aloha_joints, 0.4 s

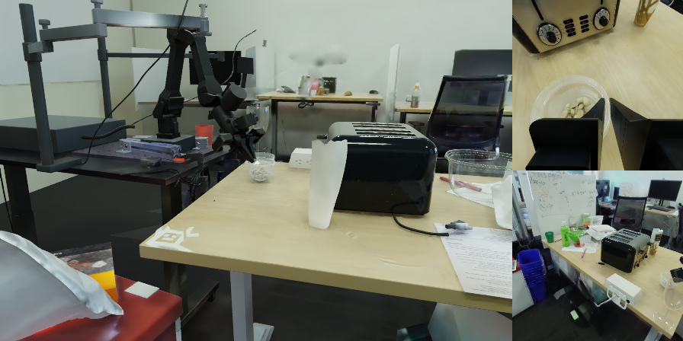R joints -21 108 38 26 -1 -1, 386 -143 78, 67 -23 -70, -32 -95 0, 4. Camera 783 -1137 338, -35 90 -27, 93 36 0
[-0.364, 1.885, 0.662, 0.445, -0.022, -0.024, 0.05]

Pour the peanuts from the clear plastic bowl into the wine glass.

[-0.335, 1.671, 0.772, 0.073, -0.035, -0.344, 0.00]
